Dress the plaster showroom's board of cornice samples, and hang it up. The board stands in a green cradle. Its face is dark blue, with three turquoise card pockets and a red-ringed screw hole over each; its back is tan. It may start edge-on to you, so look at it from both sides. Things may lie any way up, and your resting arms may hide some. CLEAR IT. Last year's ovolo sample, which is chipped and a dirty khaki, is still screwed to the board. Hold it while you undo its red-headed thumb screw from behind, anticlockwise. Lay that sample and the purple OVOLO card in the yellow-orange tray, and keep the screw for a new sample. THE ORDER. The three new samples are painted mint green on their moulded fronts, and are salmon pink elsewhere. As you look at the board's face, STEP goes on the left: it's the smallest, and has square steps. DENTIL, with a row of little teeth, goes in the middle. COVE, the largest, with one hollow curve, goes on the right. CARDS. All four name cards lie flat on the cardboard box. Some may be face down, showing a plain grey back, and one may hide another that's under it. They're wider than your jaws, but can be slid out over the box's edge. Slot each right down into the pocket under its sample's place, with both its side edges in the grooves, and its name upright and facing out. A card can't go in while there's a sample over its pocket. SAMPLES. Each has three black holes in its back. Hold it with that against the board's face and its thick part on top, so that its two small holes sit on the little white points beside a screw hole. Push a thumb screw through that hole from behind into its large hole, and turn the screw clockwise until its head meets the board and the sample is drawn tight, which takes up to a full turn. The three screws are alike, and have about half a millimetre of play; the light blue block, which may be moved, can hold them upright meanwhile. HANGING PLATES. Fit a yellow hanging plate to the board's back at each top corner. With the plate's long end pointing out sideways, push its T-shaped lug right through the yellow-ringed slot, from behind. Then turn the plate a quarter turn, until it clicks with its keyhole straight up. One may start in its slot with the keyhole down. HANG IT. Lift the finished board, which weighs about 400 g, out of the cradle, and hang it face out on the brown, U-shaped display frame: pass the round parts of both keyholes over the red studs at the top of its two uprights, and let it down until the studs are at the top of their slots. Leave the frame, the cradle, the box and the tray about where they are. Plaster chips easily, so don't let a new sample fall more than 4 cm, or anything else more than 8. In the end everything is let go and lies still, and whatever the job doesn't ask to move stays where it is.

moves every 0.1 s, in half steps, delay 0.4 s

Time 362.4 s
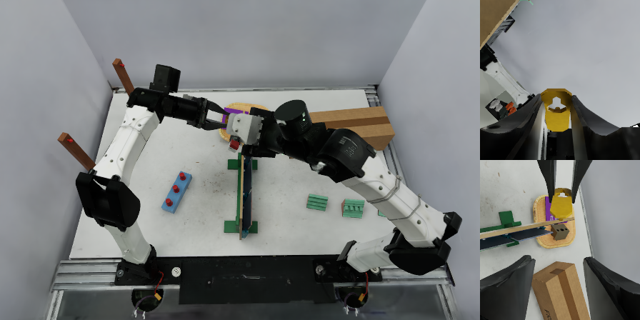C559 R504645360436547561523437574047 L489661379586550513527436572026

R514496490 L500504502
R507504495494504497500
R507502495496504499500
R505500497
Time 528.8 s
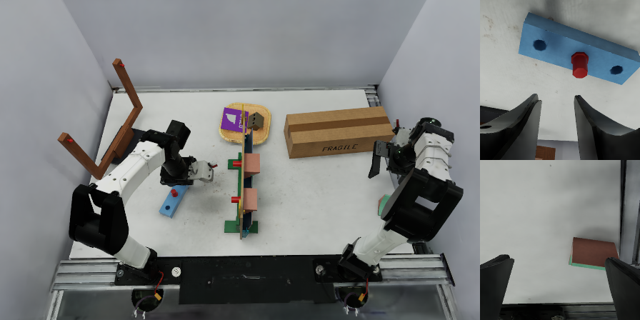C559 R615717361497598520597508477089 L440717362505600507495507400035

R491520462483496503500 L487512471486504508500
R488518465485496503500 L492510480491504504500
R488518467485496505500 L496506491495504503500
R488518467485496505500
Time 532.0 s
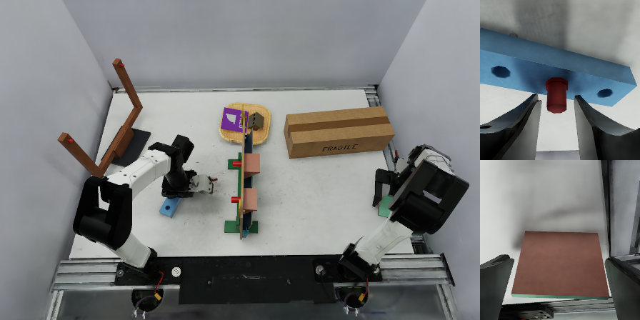C559 R620736345499600499596501472089 L437730356499600500495500400035

R507504507 L500500498500502500465
R503504505 L500500498500502500478
R502502502 L500500500500502500484
L500500498500502500484
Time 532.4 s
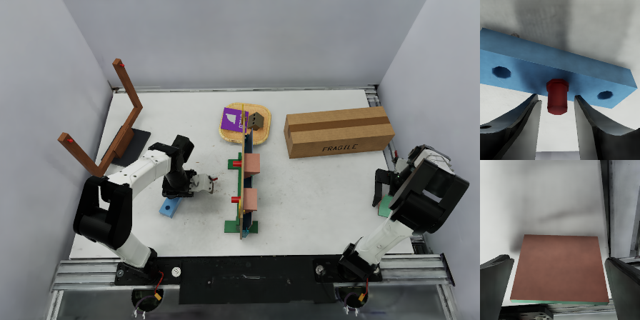C559 R621737345499600499596500472089 L437730356500600500497500400029

L500500500500502500484
R500498500500500500460
R500498500500500500460
R500498500500500500460
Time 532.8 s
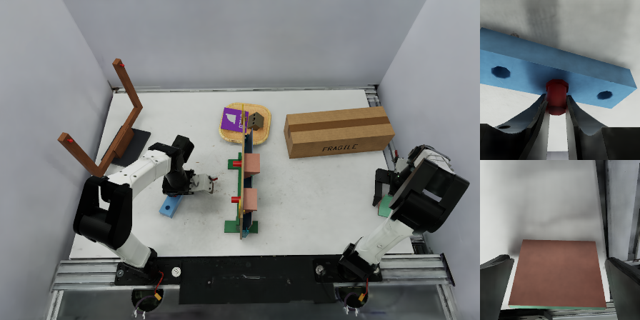C559 R621738346500600500596500472089 L437731356500600500497500400017

R500498500500500500460
R500498500500500500460
R500498500500500500460
hold
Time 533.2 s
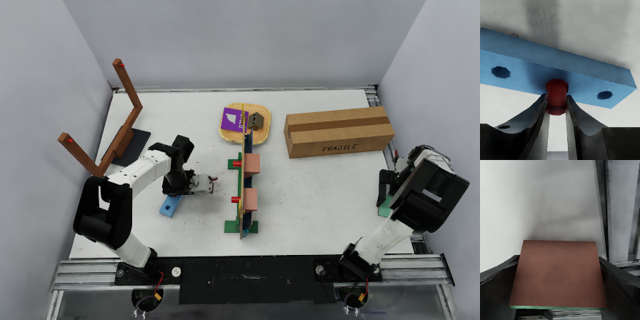C559 R621738346500600500596500472064 L437731356500600500497500400017

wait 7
R485470501502502502490 L498484491496500501490
R469440504503502505490 L495470485493500503490
R465428534513500507490 L496454487494500501490
R466422571527498505490 L496440487
R467418620544496506490 L494428487494500501490
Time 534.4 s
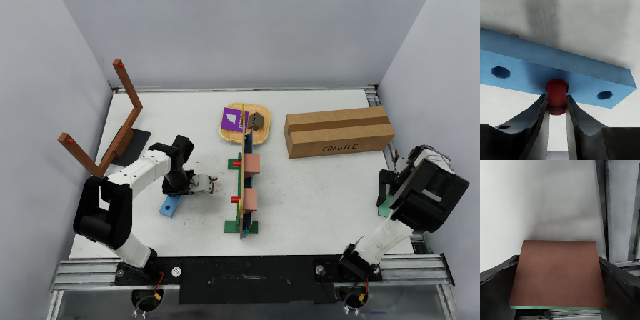C559 R621738346500600500596500472064 L437731356500600500497500400017

R462416645553494510490 L493422482493500503490
R451406660559490513490 L493408474489498502490
R446400665562488516490 L492394468487498502490
R435392659562486518490 L520362504503492486490
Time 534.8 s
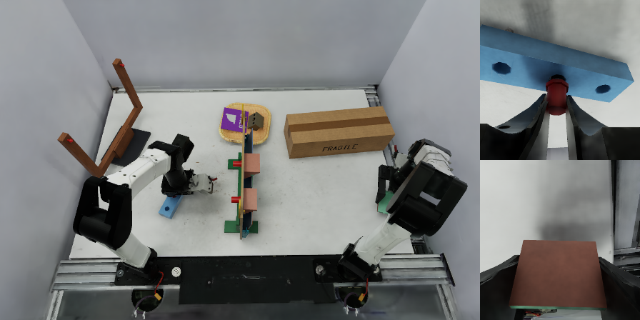C559 R618730349499600503596502473064 L437728355499600498496498400017

R428388653561484520490 L546340535515486472490
R420380650561480522490 L586358584529472446490
R413372646563478524490 L611392613532460429490
R407366635560474526490 L626454618521454414490
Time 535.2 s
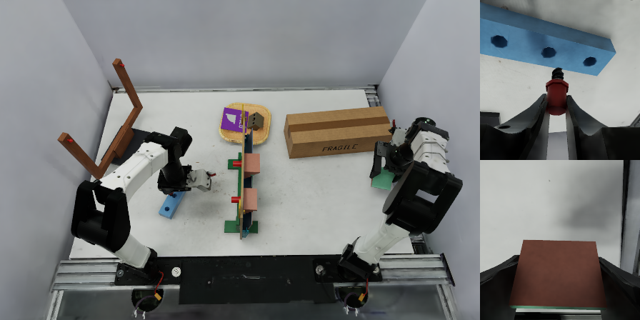C559 R613719368494597525598510481064 L436718354497600494496494400017

R401366625558472527490 L634492628516452405490
R393360614558470527490 L641488637514456393490
R386354604557466529490 L647468644518462383490
R378340605566462529490 L643444635514476374490
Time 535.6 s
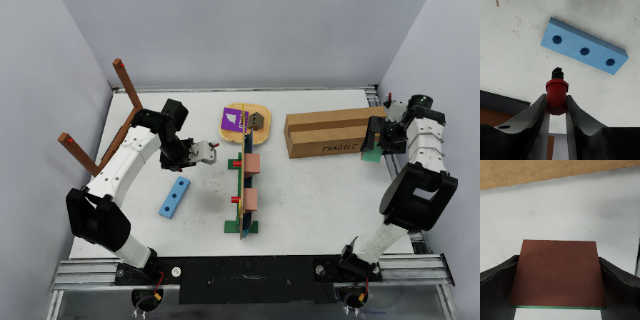C559 R603704386485587546598520494064 L448698366519598509505509400017

R375324610574458528490 L639426624511488370490
R359342607580450530490 L619406592506510371490
R344362602582442530490 L600392562504530374490
R329412585578434531490 L561394534505544391490
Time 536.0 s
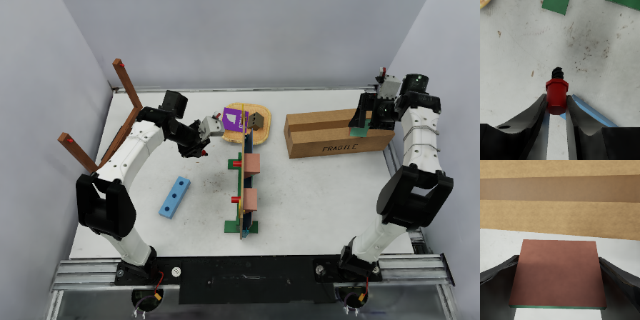C559 R590688400470573561595528512064 L465701382556580521528505404017

R322452568574428530490 L526406513506550405490
R321494533566422529490 L516438489501548433490
R321508508564420529490 L518468469497544453490
R328506473566418527490 L516474468501534472490
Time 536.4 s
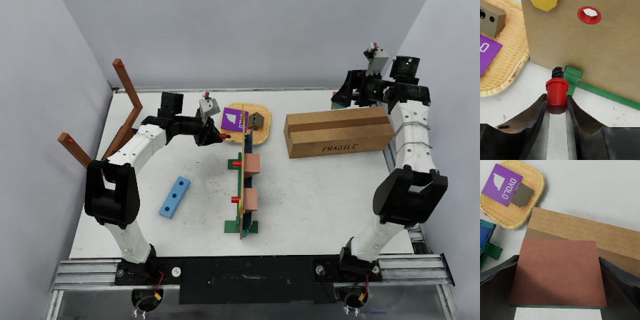C559 R571670413450548572587530540064 L481697394589539522529486405017

R331500445568416525490 L506472479505522485490
R347502416567418521490 L500460490510512492490
R361506396566418519490 L499462496509508494490
R375526386552428516490 L498472500507504497490
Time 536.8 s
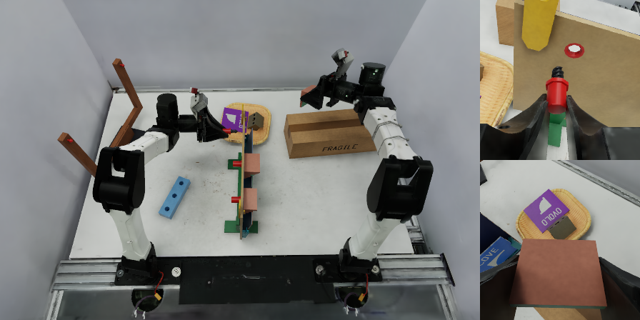C559 R547676418424524560564527571064 L485695395600508505507474404017

R386544384540434512490 L498478502505502497490
R396536405529448508490 L497482504
R406520425523458506490 L497484506
R439496456519474506490 L497490506
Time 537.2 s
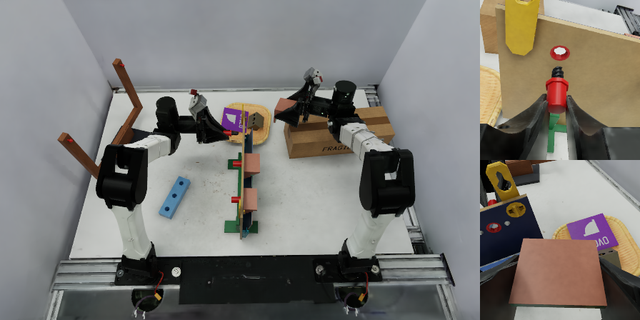C559 R524683408405505532533514593064 L485693393600503499500475403017

R468490474515484505490 L499492506
R489492486509492504490 L499494506
R494494489507494503490 L499494504
R496498489504494503490 L499496504
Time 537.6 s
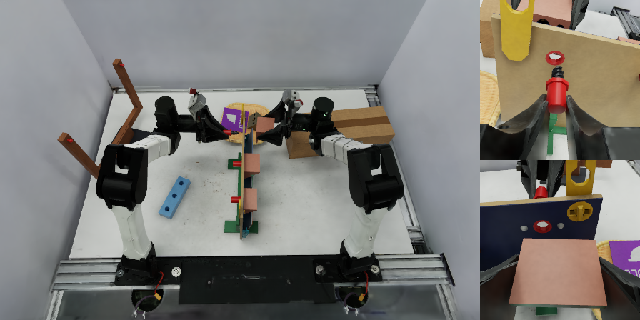C559 R509690395400500509509505599064 L485692392600502497498476403017

R496500487504494503490 L501496504
R496502489502494502490 L501496504
R496502491
R495500495
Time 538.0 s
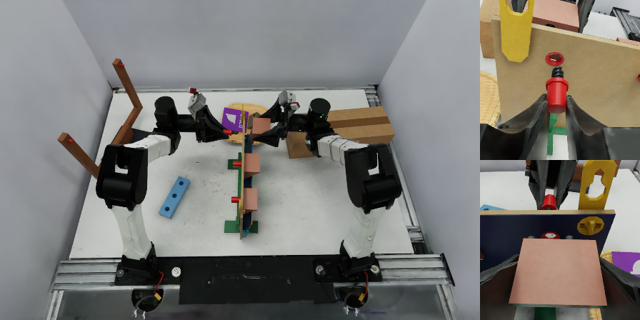C559 R507689394400498507506501600064 L485691392600502497498476403017

R497500495
R496500497
hold
hold
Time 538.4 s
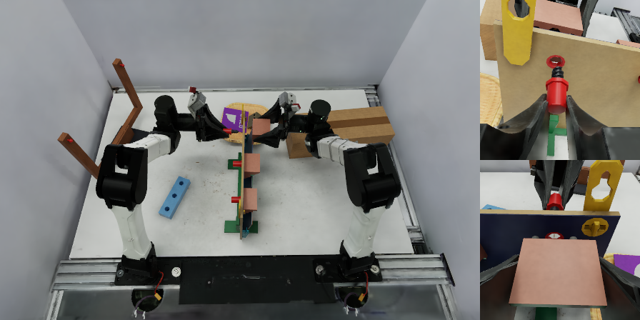C559 R506689393400497504504500600064 L486690393600502497498477403017

hold
hold
R492502500 L506506501500498500490
R484502499502500498490 L511510506502496500490
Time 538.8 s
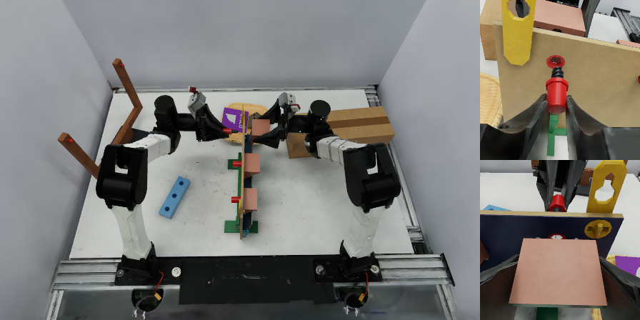C559 R506689392400497503504500600064 L486691393600502497498477403017

R482508499 L515510505
R484512501 L518510503
R490514508 L520510500
R494518511 L517510497
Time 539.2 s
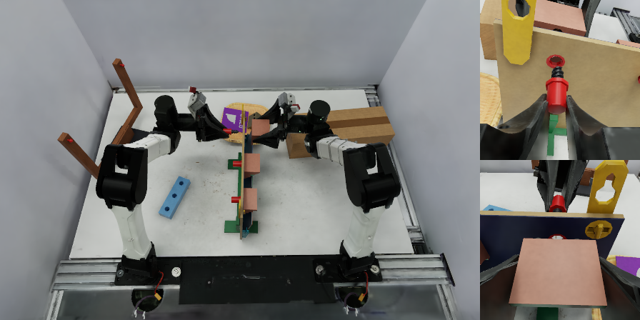C559 R506689392400497503503500600064 L486691393600502498498477403017

R494518511 L513510498
R492518511500506500490 L506510499
R494512509 L506510499
R496508509502506500490 L506510499
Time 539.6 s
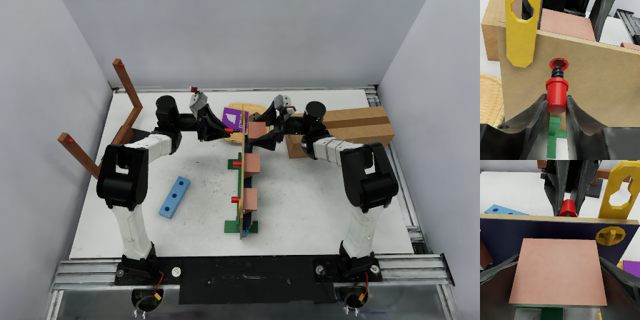C559 R503690390400497500500500600064 L487691393600502499500477403017

R500502510504506501490 L506510499
R500498512506506501490 L506510499
R500498512506506501490 L504510499
R500498510504506501490 L502510498
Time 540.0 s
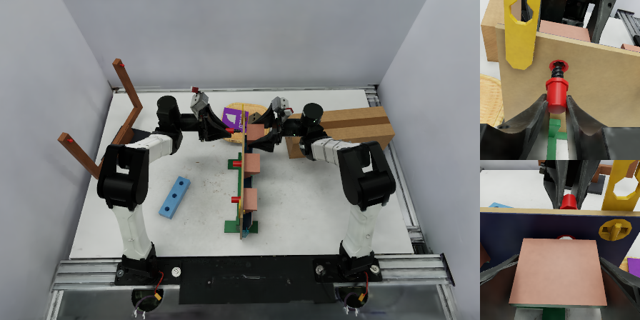C559 R502693390400498500500502600064 L487691393600502499500478403017

R500500510 L500508500
R501500506 L498508500
R501500504 L498508498
L498506498
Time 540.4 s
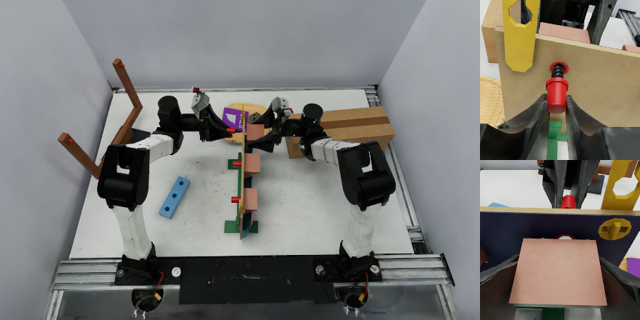C559 R502693391400498501501502600064 L488691393600502500500479402017

L498504498
hold
hold
hold
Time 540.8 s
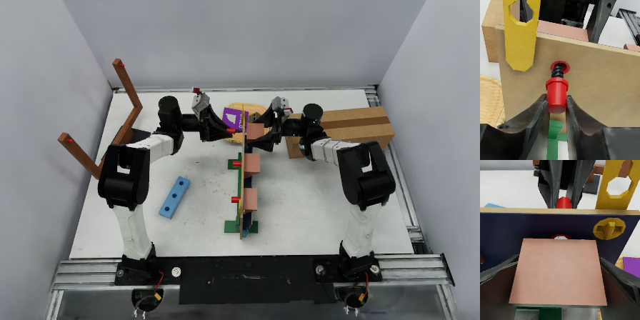C559 R502693392400498503503501600064 L488691394600502500500478402017

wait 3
L502500498500502500490
L505500497
L505500497
L504500499
L504500499
L504500499
L502498498
L502496498
hold
hold
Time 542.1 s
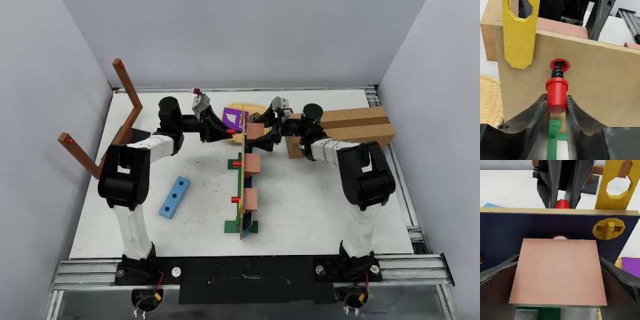C559 R502693392400498503503500600064 L488692393600502499500478403017

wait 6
L500498500
hold
hold
hold
hold
L504498499
L507498497500502498490
L511498498
L511498498
L508502500
L504502501
L504504501482500501490
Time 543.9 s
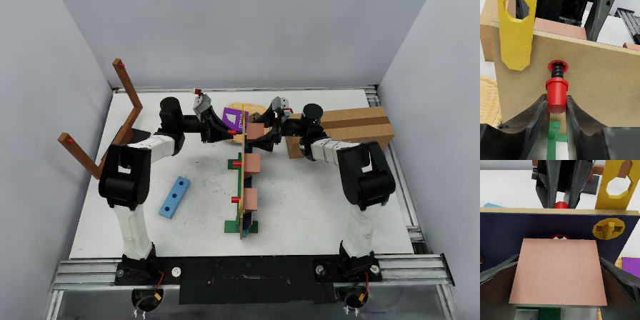C559 R502693392400498503503500600064 L489692393600502499499478402017

L506504501465500499490
L506502501451500501490
L506500501445500502490
L504496503441500501490
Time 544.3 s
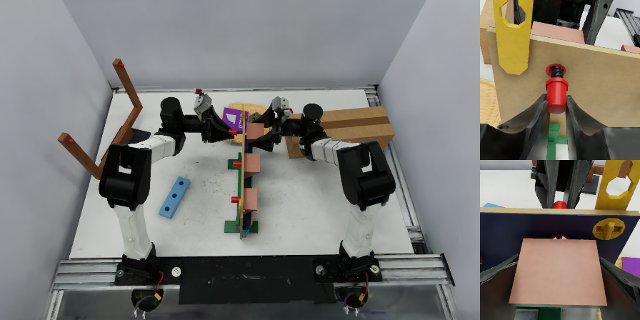C559 R502693392400498503503500600064 L490692392600502498499478402017

L504498501438500502490
L504498501435500502490
L502498500435500502490
L502498500435498502490
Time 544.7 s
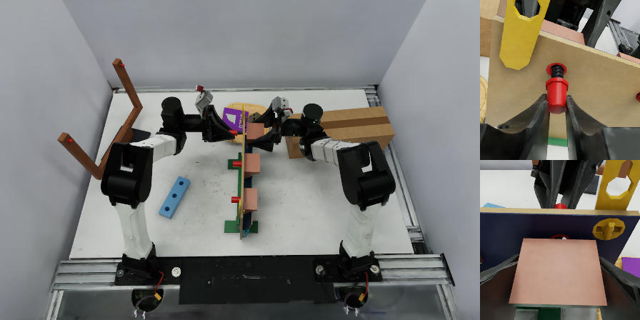C559 R502693392400498503503500600064 L490692392600502498499460408017

L502496500435498502490
L502496502436500502490
L502496502435500502490
L501496504435500502490
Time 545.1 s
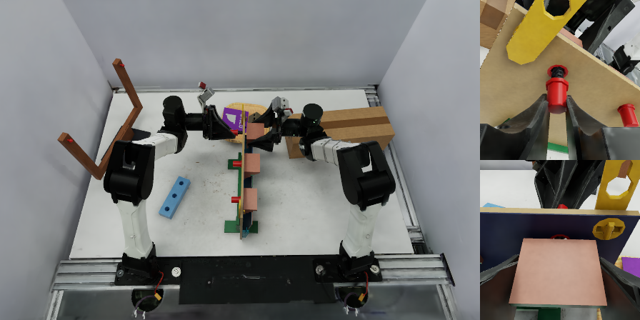C559 R502693392400498503503500600064 L491693393600502498500436424017

L502498502435500502490
L501496504436500502490
L501496504436500502490
L501498504436500502490
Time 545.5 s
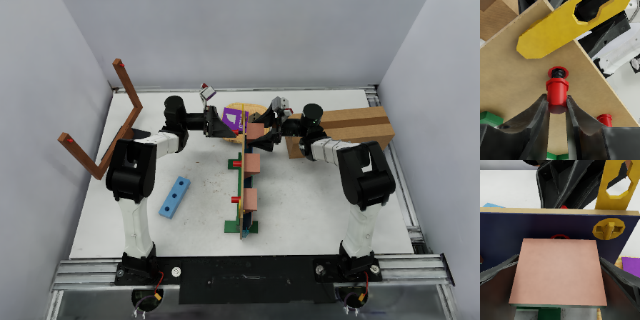C559 R502693392400498503503500600064 L491693393600502499501416446017

L499498504436500502490
L503498505439500500490
L505498505443500501490
L509498506445500502490
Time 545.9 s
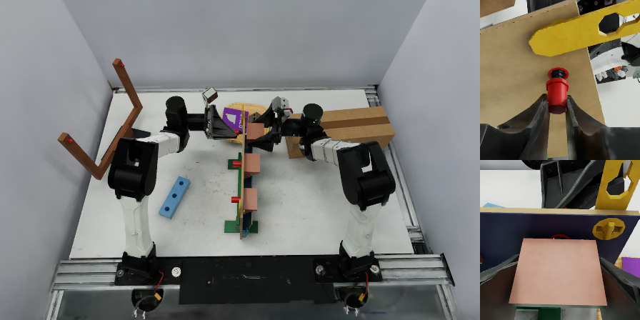C559 R502693392400498503503500600064 L491693392600502498502404472017

L511498506447498502490
L511498506447498500490
L513498505447500500490
L513500507447498500490
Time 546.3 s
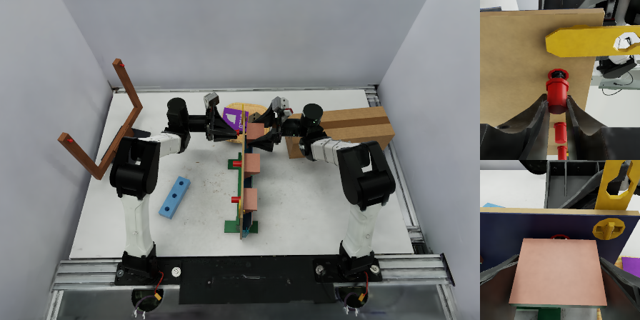C559 R502693392400498503503500600064 L492693392600502498502400501017

L511500506449498500490
L509500506463498501490
L509500506477498502490
R496502497 L507500505488498500490
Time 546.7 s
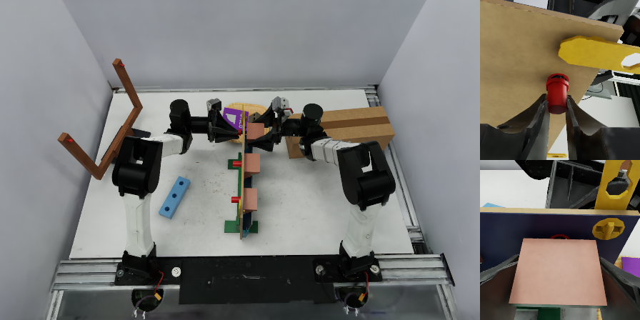C559 R502693392400498503503500600064 L493693392600502497503403525017

R496502497 L507500505492496500490
R496502497 L507500505494496501490
R496502497 L507500505
R496502497 L507500505
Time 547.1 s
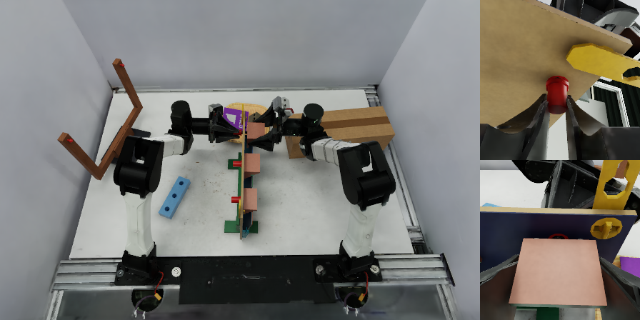C559 R502693392400497504504500600064 L494693392600502496504409540017

R496502497 L505500505
R496502497 L505500505
R496502497 L505500505
R496502497 L507500505
R496502497 L505502505
R496502497 L506506503538496501490
R496502497 L507512503579494501490
R496502497 L507510503604496500490
R496500499 L507510505614496500490
L507508507614498500490
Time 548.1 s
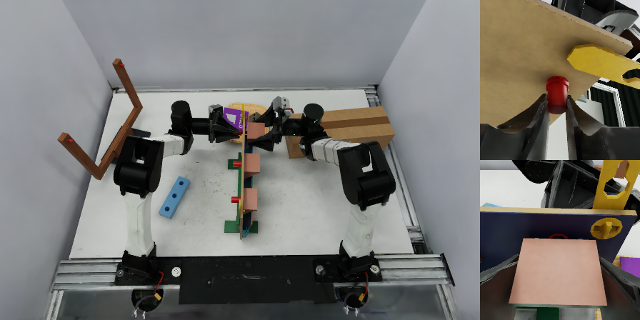C559 R502693392400497503503500600064 L494693392600502496504409542017

L507508507614498500490
R500502502 L506506509614498500490
L506506509616498500490
L506504511616498500490
